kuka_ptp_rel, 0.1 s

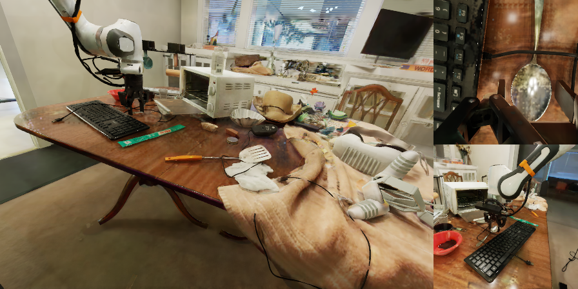R joints 5 45 2 -94 -1 140 100, 671 78 16, -2 2 -100, 100 -5 -2, 59. Camera 110 -599 294, 81 37 -45, 46 -88 9

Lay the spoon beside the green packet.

PTP_REL {A1 0.09, A2 0.07, A3 -0.10, A4 0.08, A5 0.08, A6 0.04, A7 0.00}
GRIP(59.1)
